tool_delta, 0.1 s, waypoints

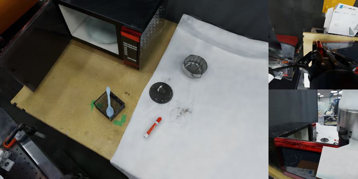R -558 629 448, 17 98 -7, 38 0 92, 25. Camera 830, 0 89 45, 100 0 0

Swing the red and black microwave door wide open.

R501501500500501500475
